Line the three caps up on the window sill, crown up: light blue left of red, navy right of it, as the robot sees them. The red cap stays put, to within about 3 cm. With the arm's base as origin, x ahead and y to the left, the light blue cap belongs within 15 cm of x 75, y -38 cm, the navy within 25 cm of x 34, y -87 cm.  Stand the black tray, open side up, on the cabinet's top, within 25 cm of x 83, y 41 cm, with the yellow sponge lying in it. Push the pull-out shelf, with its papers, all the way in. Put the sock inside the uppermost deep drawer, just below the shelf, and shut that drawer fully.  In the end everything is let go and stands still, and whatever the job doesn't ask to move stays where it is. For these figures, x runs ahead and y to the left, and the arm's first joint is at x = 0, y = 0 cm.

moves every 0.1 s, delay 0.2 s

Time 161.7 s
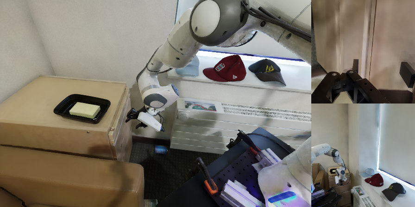C539 R477667399437578505422437505066e547516354

R537453491
R525465488
R513479486
R506490485
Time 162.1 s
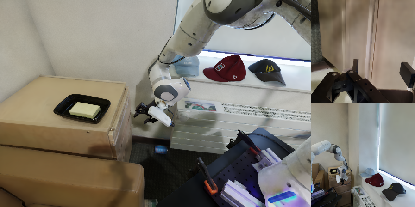C539 R488656401437577506423436505066e553506356

R504496487
R503497491
R502497494
R502496498
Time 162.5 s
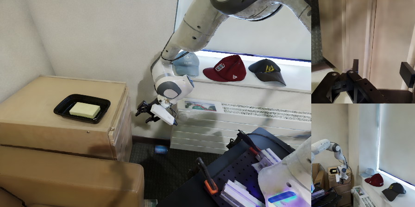C539 R489654398436577504423436505066e554502356

R501496501
R501497502
R501499503
R501501502
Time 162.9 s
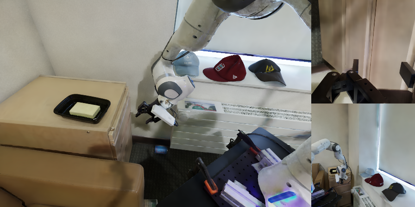C539 R489653397436577504423436505066e554501355

R501502501
R501502501
R500502500
hold
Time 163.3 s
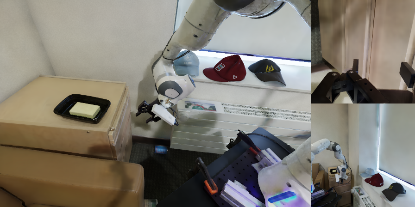C539 R489653398436577504423436505066e555501355

R499502500
R499502500
R499502500
R499502500
R499502500
R499502500
R499502500
R499502500
R499502500
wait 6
R499500502
R500500502
hold
hold
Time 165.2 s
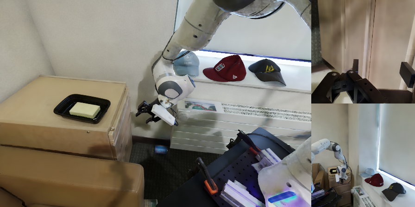C539 R489653398436577504424436505066e555501356

done
